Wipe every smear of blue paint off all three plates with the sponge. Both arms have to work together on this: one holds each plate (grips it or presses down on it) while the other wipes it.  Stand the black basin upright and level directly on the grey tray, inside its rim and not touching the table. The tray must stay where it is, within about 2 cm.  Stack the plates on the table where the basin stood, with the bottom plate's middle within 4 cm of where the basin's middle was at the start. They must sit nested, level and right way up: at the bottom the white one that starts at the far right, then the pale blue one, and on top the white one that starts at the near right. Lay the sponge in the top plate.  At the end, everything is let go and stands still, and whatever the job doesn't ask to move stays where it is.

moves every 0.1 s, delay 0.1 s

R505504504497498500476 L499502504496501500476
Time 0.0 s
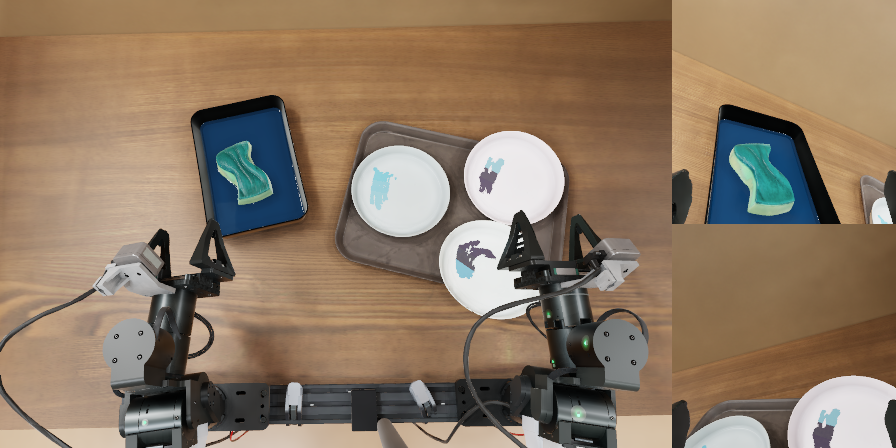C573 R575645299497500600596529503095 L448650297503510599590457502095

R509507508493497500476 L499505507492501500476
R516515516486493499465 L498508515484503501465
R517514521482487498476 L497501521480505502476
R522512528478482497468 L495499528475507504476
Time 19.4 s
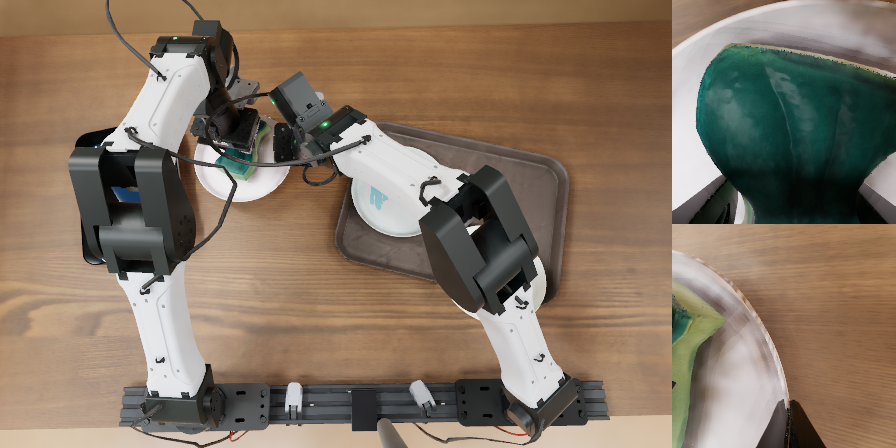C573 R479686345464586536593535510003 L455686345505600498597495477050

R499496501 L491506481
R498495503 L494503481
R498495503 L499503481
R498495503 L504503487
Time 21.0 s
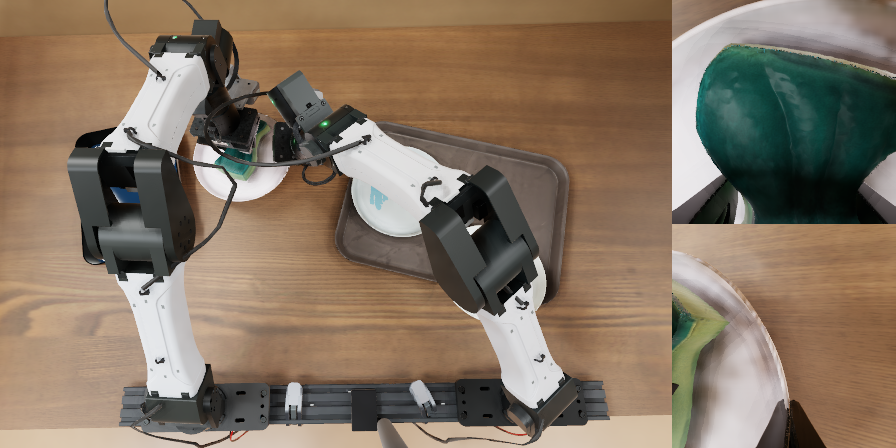C573 R479685345463586536593535511003 L455685345505600498597495478050

L491497491499495502500
R499505501 L491482492499491503500
R499511501 L492469492500487504500
R500519500 L498460494501484505500
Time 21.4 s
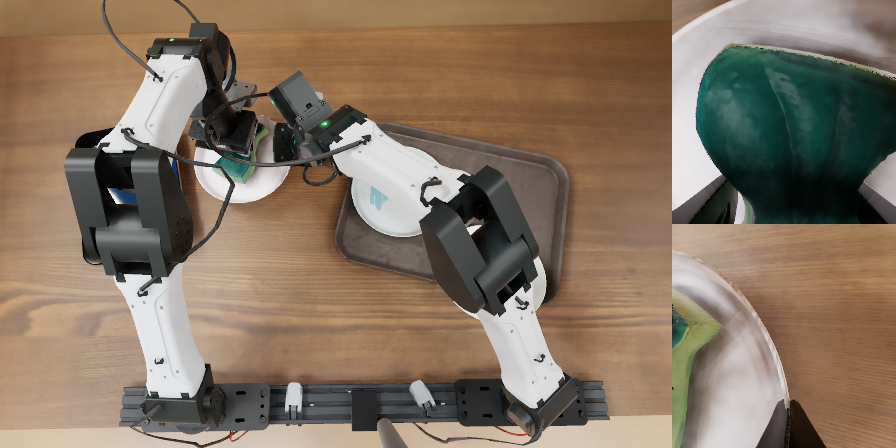C573 R478685345463585536593536512003 L455684343505600496598494480050

R504529497 L503455498504483505500
R508539492496500496498 L504459500505485505500
R510545490494500495498 L507465501506487505500
R510542490494500495498 L505476502505491504500
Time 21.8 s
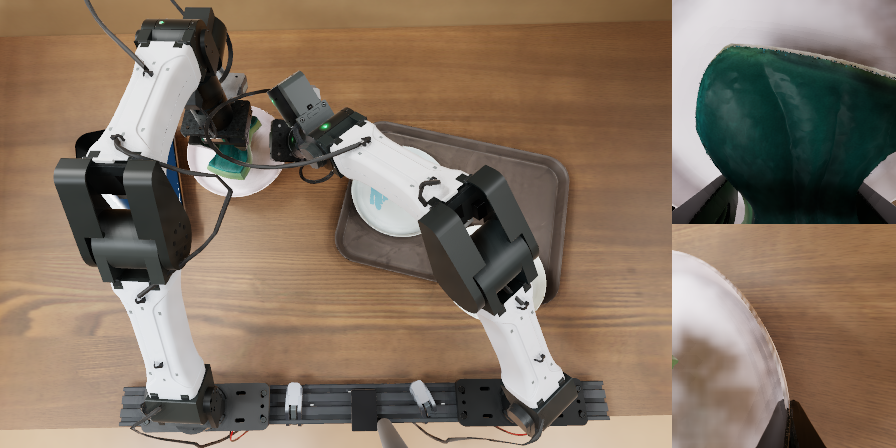C573 R476684347459582540591539514003 L455675340503600495600497494050

R511541490494500494498 L502484501504494503500
R512541489493500493498 L500488501503496502500
R511540490494500493498 L499488501503497502500
R511539490494500494498 L499488501503498502500
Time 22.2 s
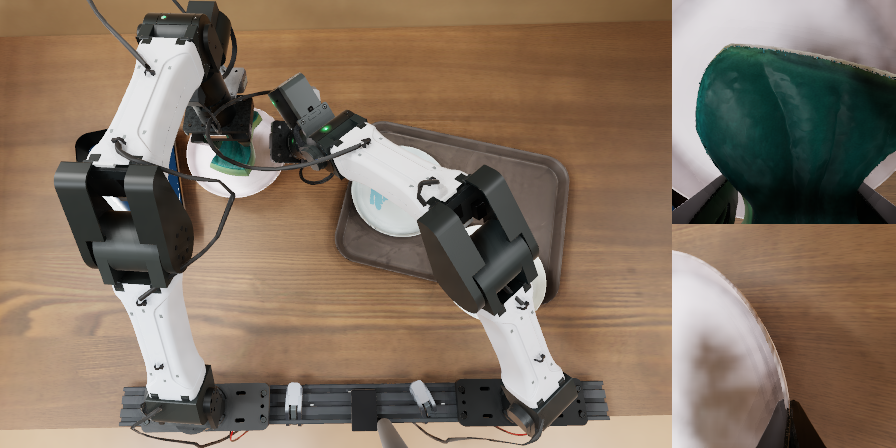C573 R476685347458581540591540514003 L456672341502600496600498498050

R511539490494500494498 L499489502504498502500
R510536491494500494498 L500490501503498502500
R507528495496500495498 L501492500
R505518497497500497498 L501498500
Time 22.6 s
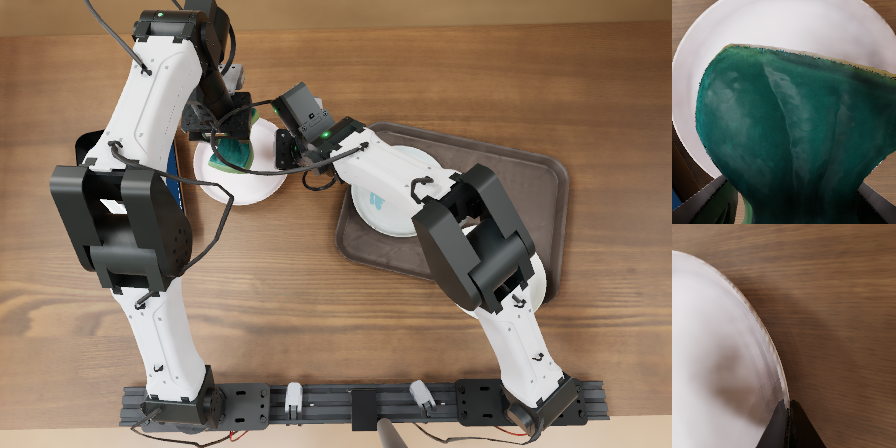C573 R477691345461584537592537513003 L456670341501600499600499500050

R504507499
R502501500
R502501500
R502501500
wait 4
R500501499500500499524
R501501499500500499524
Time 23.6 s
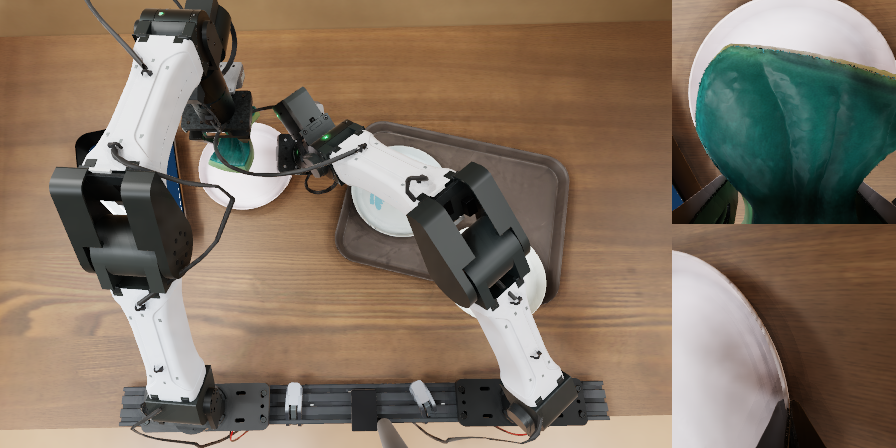C573 R478694345462585536592536512003 L456669341500600499600500501050

R500500500500500500515
hold
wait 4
R501492500
R502484500
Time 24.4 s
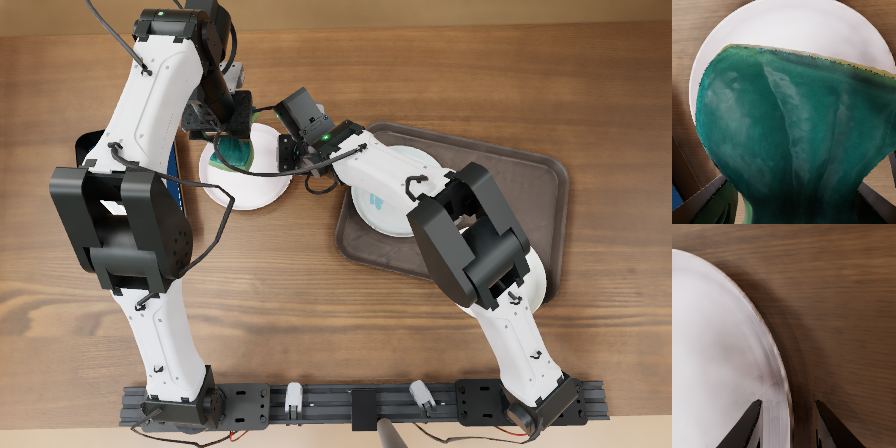C573 R478694345462586535593536512025 L456669341500600499600500501050

R503469502
R502452505503500502500
R502429510506501504500
R503410513508501506500
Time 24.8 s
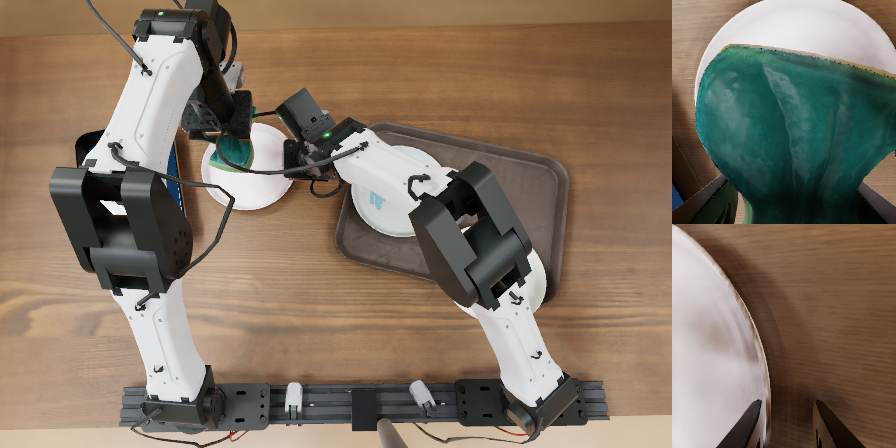C573 R483695341468590528595531509025 L456669341500600499600500501050

R521416509510503508500
R540432502511505508500
R560459489507506505500
R568481482504506503500
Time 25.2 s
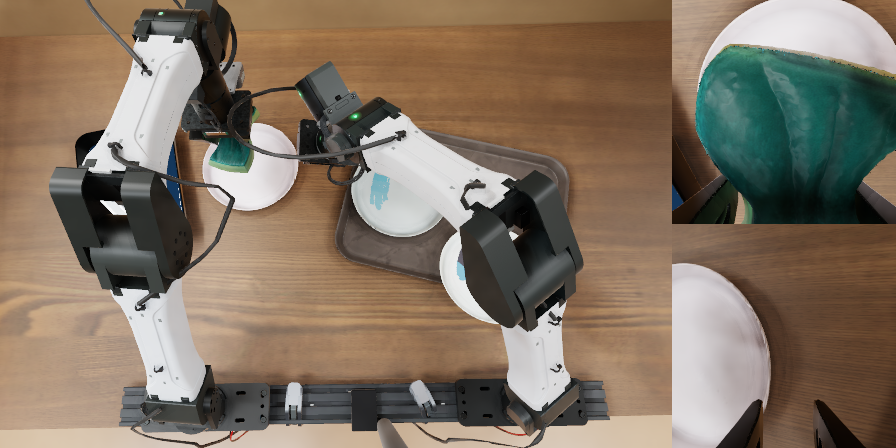C573 R490679342466588534594533507025 L456669341500600499600500501050

R569489479503506502500
R568488478503505503500
R566483480504505504500
R565483480505504504500
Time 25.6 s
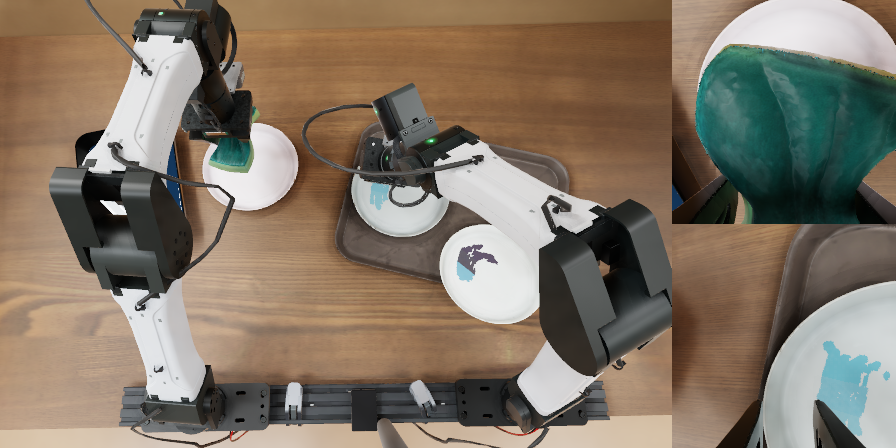C573 R520680333471589536595532496025 L456669341500600499600500501050

R564486480505504503500
R563488480505503503500
R556489483505502503500
R549488486506501502500
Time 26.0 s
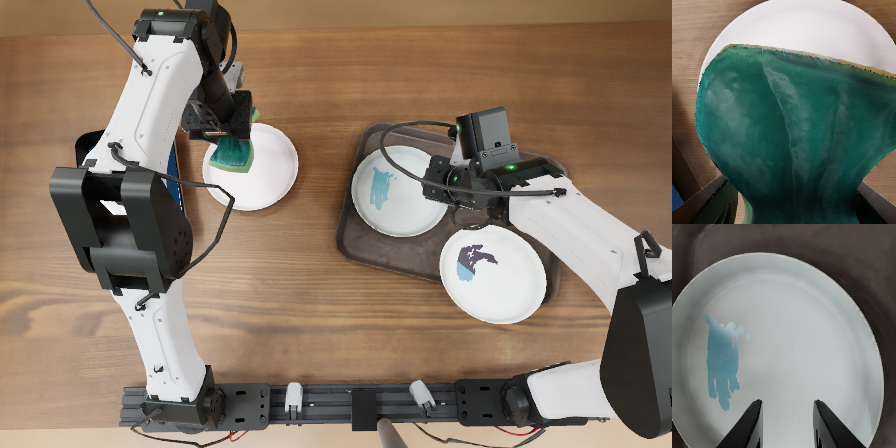C573 R545680325475589538593533486025 L456669341500600499600500501050

R534488490506499502500
R523488493506498502500
R509489497505497502500
R501489500504497502500
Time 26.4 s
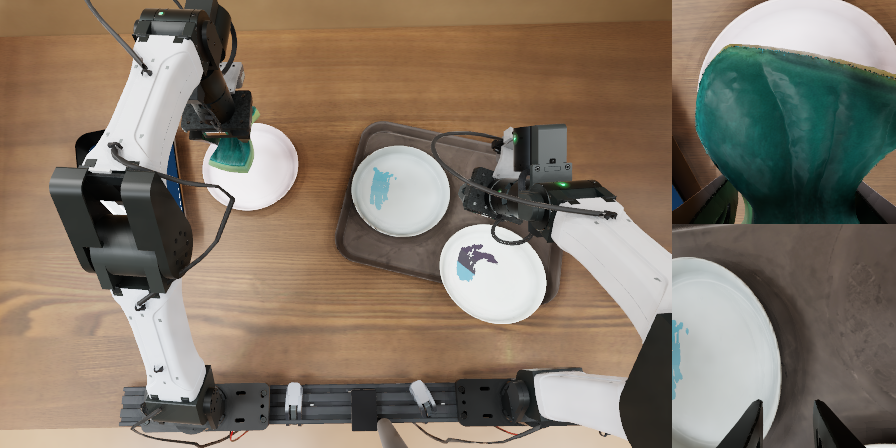C573 R559680321476588541593533483025 L456669341500600499600500501050

R496488502504497502500
R496488502504498502500
R497488502504499502500
R497488502504499502500
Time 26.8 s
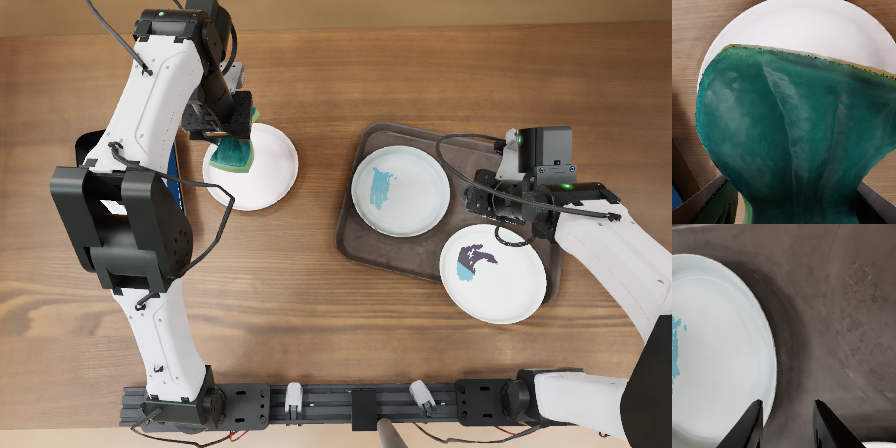C573 R559680320475588541593534485025 L456669341500600499600500501050

R498490502503499501500
R498495501
R499498501
hold
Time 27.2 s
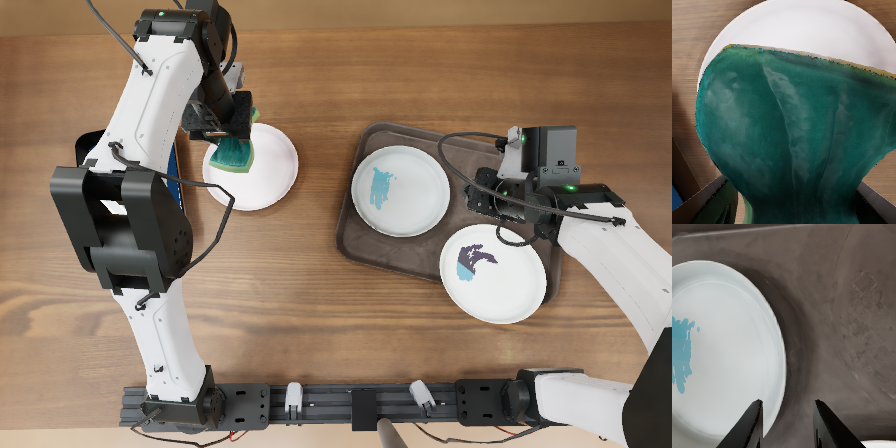C573 R558678321473586543593535487025 L456669341500600499600500501050

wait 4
R496505502502500501500
R492512504
R488524504502500502500
R484535502500501502500
R486543500496501501500
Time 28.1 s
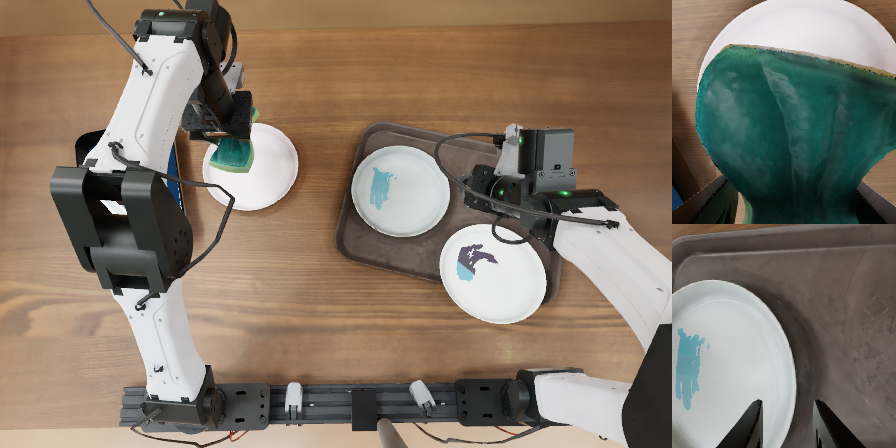C573 R557678324472583549592537490025 L456669341500600499600500501050

R491543498494502501500
R496538500495503500500
R497534499495502499500
R498527496495502499500
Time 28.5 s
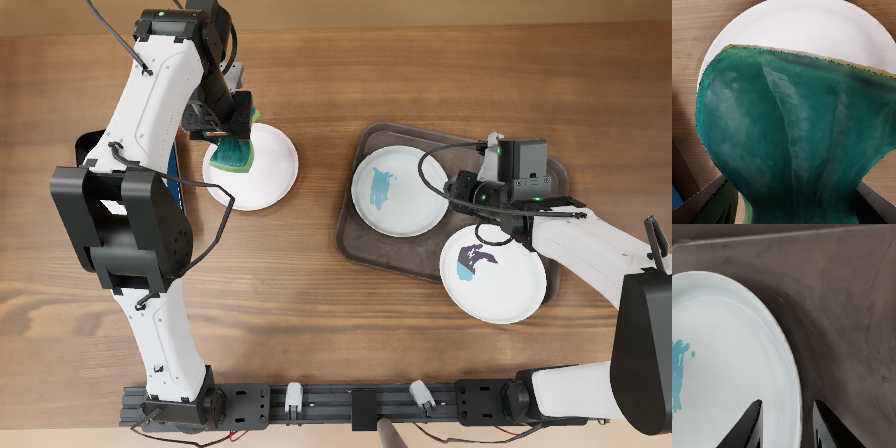C573 R553687326470581550592539491025 L456669341500600499600500501050

R499519495496502499500
R500514495497502499500
R500513495497502499500
R500513495496502499500
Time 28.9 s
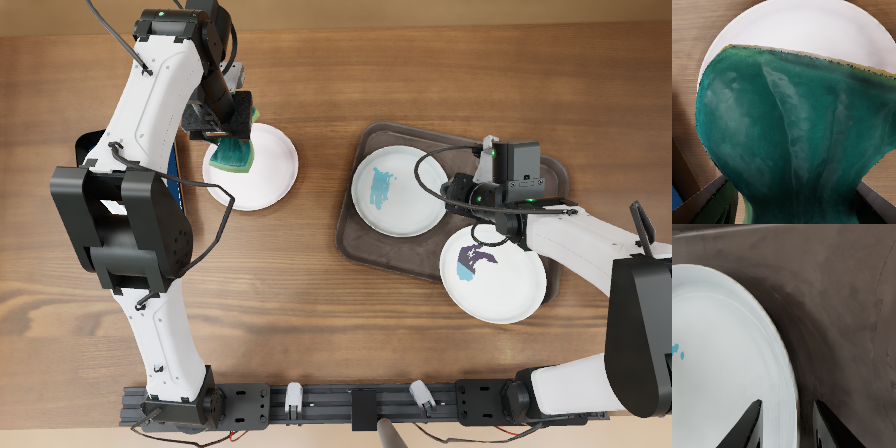C573 R552691326470582549592539491025 L456669341500600499600500501050

R500513495496502499500
R501511496497502499500
R501506498
R501503499
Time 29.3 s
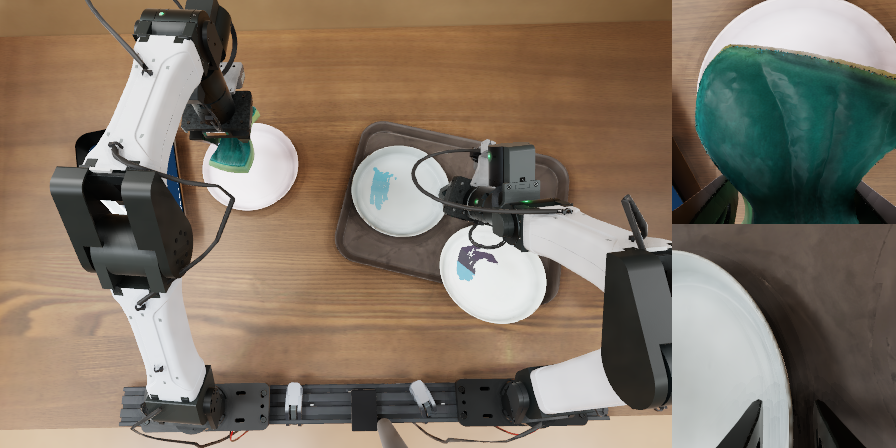C573 R552693325471583547592538488025 L456669341500600499600500501050

hold
hold
hold
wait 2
R500500500500499500474
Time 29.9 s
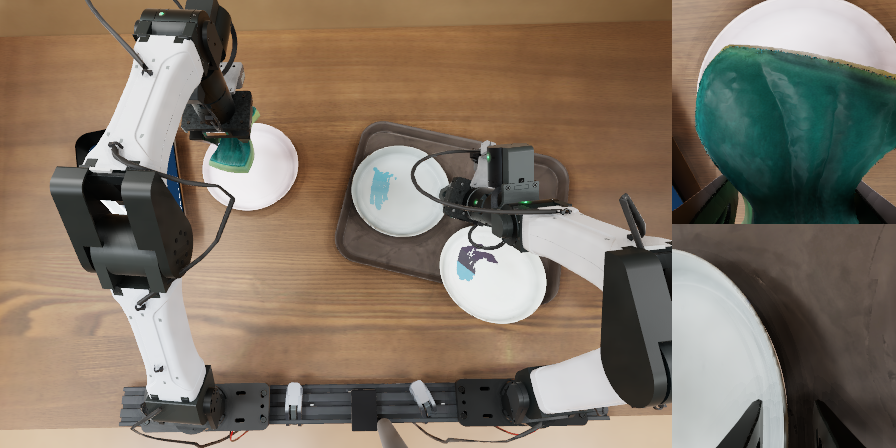C573 R553694325472584547592538488025 L456669341500600499600500501050

R499500500500499500474
R499500500500499500493
hold
hold
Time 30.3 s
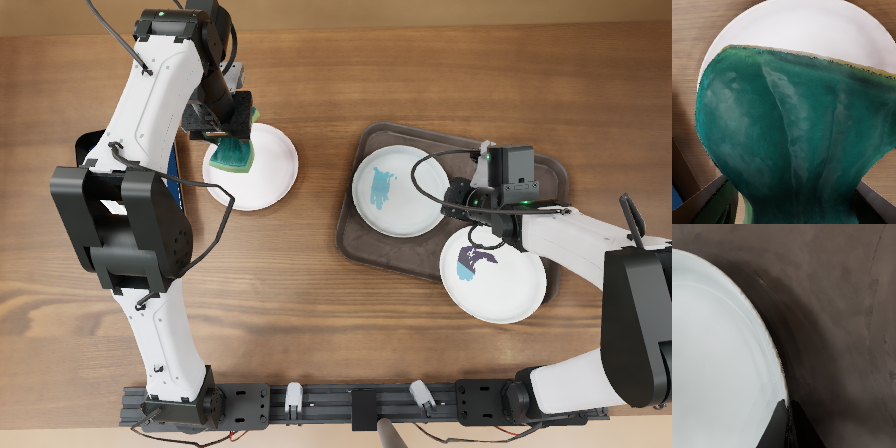C573 R553694325472584547592538488003 L456669341500600499600500501050

hold
R500491500
R500482500
R500463502499500499498
R500445506
R487438517506499500498
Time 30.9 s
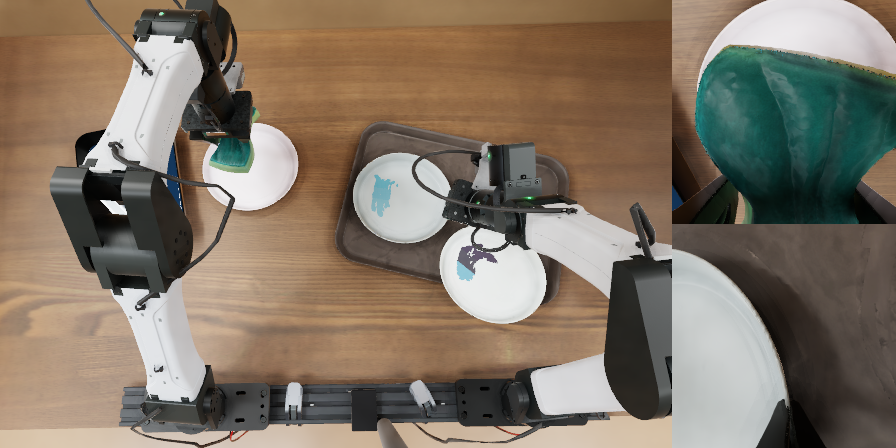C573 R553692321473588539592535484002 L456669341500600499600500501050

R474435527510497501498
R451453530509495501498
R436471530507495502498
R426486530505496502498
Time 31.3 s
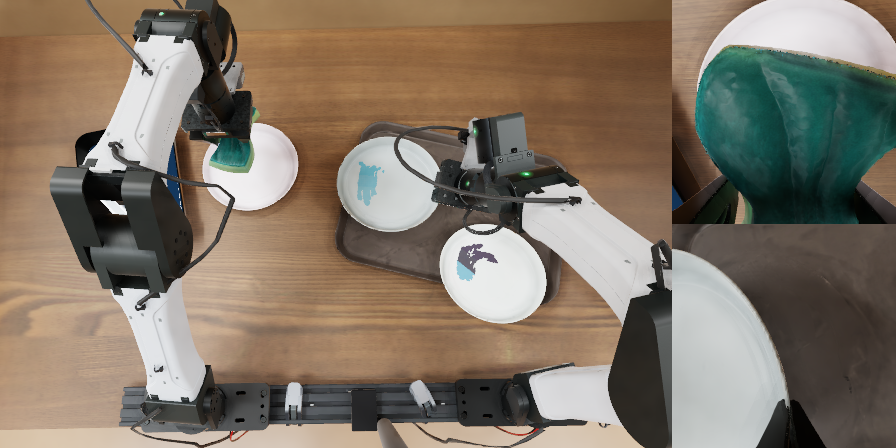C573 R542679326471587540594534493002 L456669341500600499600500501050

R425495529502497502498
R426494531503498502498
R425490533504498503498
R425493531504498502498
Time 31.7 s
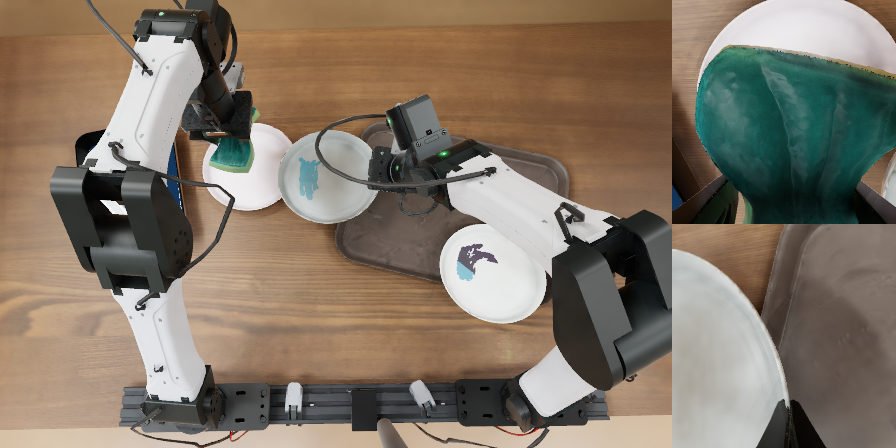C573 R516681332467587537594534503002 L456669341500600499600500501050

R424496529503497502498
R431499527503497502498
R438499525503498503498
R454495522503499503498
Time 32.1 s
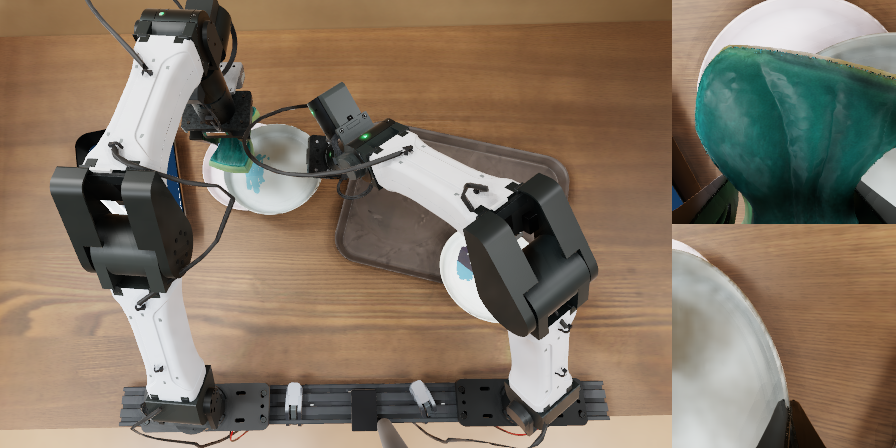C573 R491685339465587534594534510002 L456669341500600499600500501050

R465492519503500503498
R480489514503501503498
R489487512503502503498
R495486509502502502498
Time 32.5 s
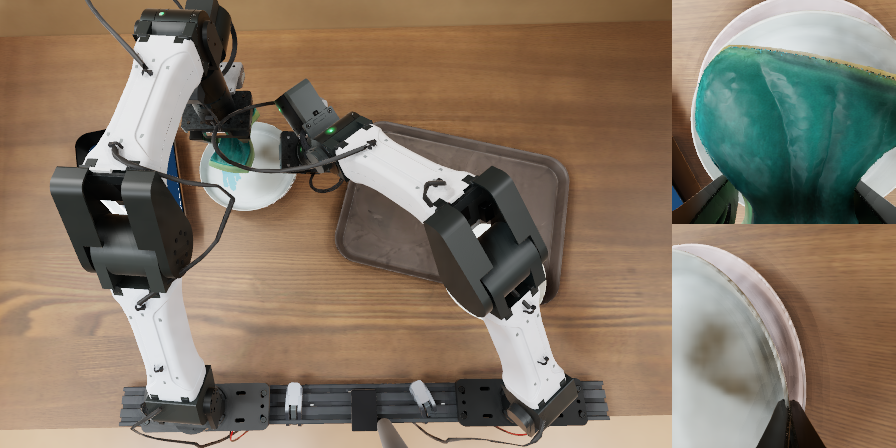C573 R481688342464587533593534513002 L456669341500600499600500501050

R495486509502502502498
R495487509502502502498
R496488509503502503498
R497490507502502502498
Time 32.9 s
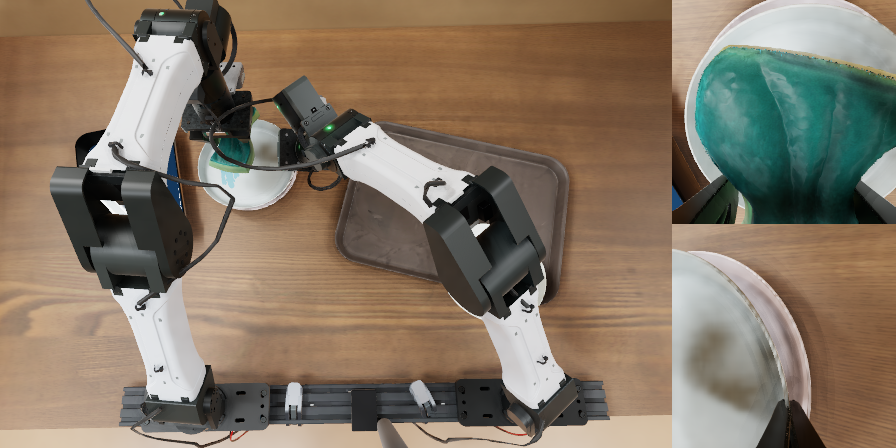C573 R480686343463587534593534512002 L456669341500600499600500501050

R499493504
R498493504
R500497502
hold
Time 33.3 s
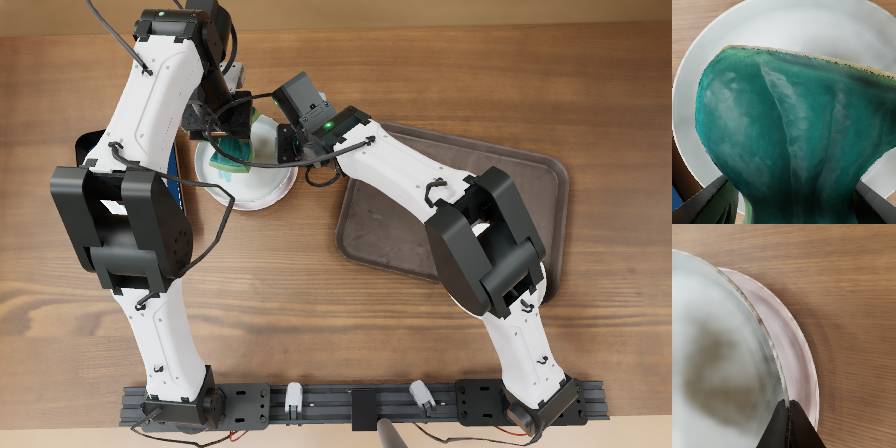C573 R480684344463586536593535511002 L456669341500600499600500501050

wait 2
L498506500500500499500
L496512499
L492525497499499497500
L488535493497499496500
L488536491496499496500
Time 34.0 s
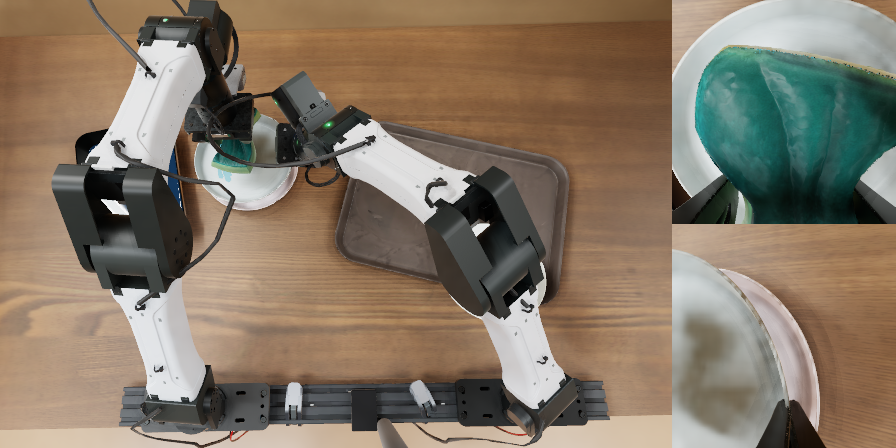C573 R480684344463586536593536511002 L456674342500600501600500501050

L490534492496500496500
L496532492497501497500
L499530492497501497500
L500521487497501498500
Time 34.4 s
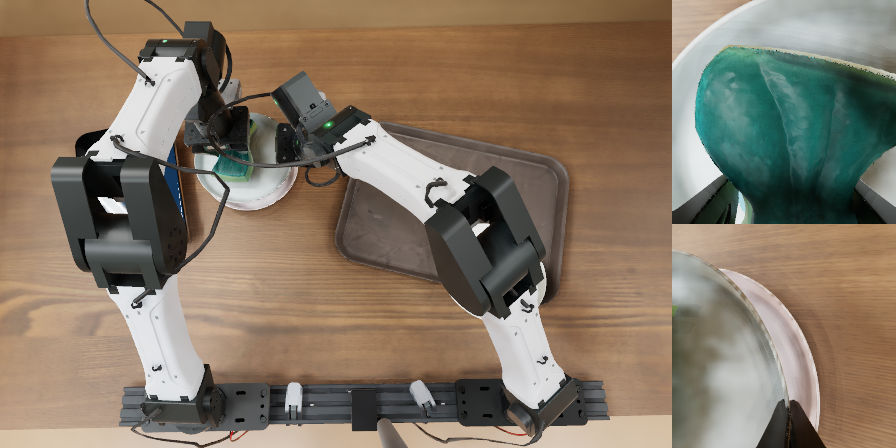C573 R480684344463586536593536511002 L453683342502600500600498503050

L500513483497501498500
R498498500 L503508481497501499500
R497496501 L505503482
R497492503502500503498 L507499488
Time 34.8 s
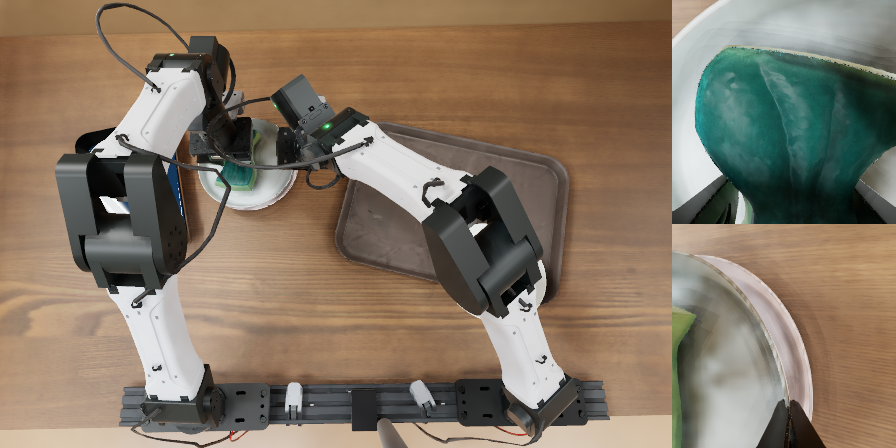C573 R480686343465587534594533512002 L454687339503600498600497503050

R497492503502500503498 L510498493
R497493502 L512499498
R498493501 L512499503
R498494500 L510499509
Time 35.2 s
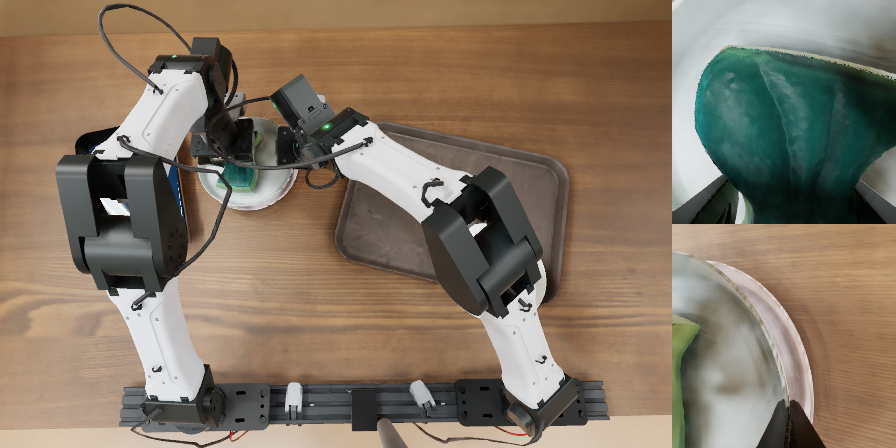C573 R480686344464586536593534512002 L455686339503600499600497503050

R499496497 L507503510
R501498495 L501505509
R501497495 L497506507
R500498495 L494506503
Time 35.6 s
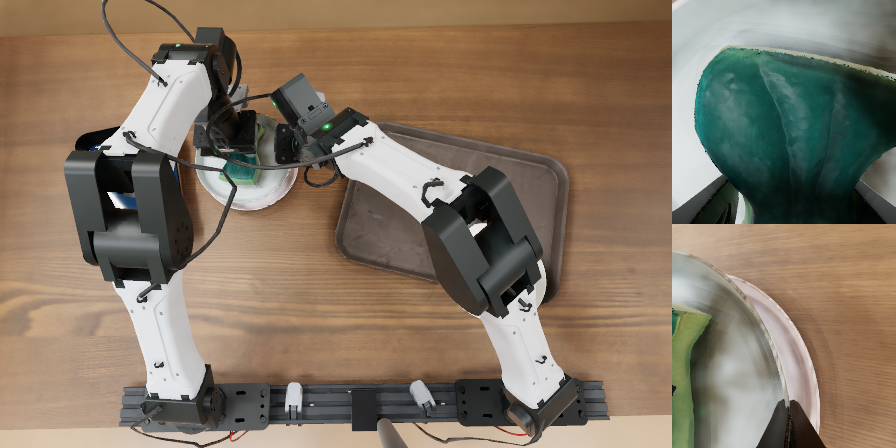C573 R479685345464585537593535511002 L456685342503600498600497502050

R500497496 L491505498
R500496497 L490504492
R500496498 L489504488
R500496499 L491504483
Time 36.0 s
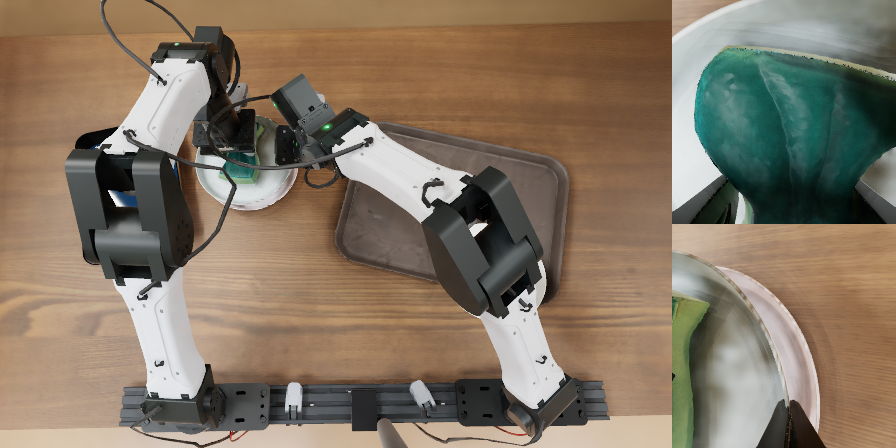C573 R479686344463586536593535511002 L455686343503600498600497502050

R499493502 L493500481
R498492504 L496498483
R499492505 L500498483
R500494505502503500498 L504500488
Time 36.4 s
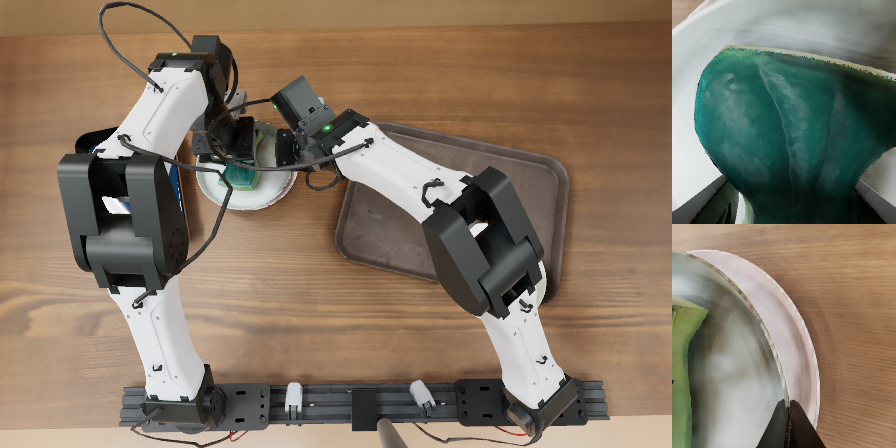C573 R479686342463586534593535513002 L455687340504600499600496502050

R501495505502503500498 L506501491
R501496505501503500498 L507502496
R500496505 L509502501
R500496504 L507502507
